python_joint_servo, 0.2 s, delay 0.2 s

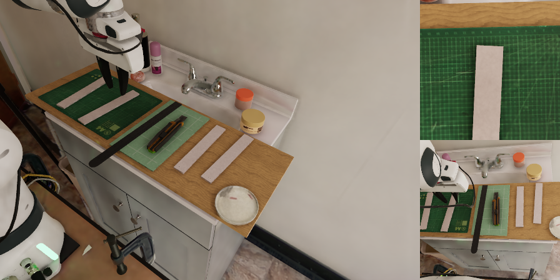R joints 2 -14 14 -153 4 139 63, 385 111 100, 0 1 -100, -6 -100 -1, 47. Camera -36 -420 533, 63 34 -70, 53 -85 7
arm.servo_j([0.042, -0.238, 0.244, -2.666, 0.064, 2.422, 1.098])
arm.gripper.move(0.047)

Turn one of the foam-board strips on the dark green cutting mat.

arm.servo_j([0.063, -0.156, 0.317, -2.657, 0.044, 2.490, 1.241])
arm.gripper.move(0.046)
